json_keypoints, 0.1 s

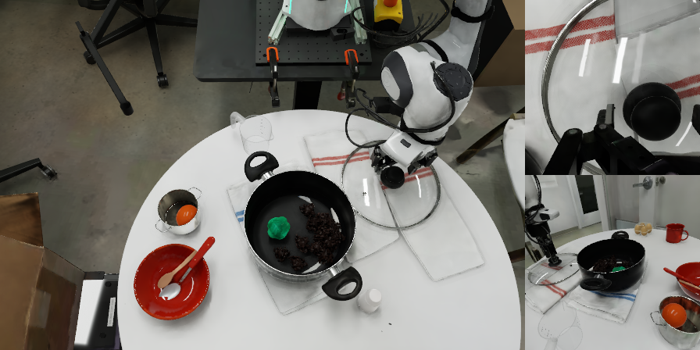R 443 161 62, -2 -1 -100, 1 100 -1, 70. Camera 894 -162 947, -45 1 -89, 2 100 0
{"arm": {"points": [445.1, 162.7, 181.9, 442.1, 116.2, 62.4, 443.1, 206.7, 61.5]}}

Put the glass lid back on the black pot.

{"arm": {"points": [452.2, 165.0, 172.4, 450.7, 121.7, 52.4, 451.6, 208.1, 52.3]}}
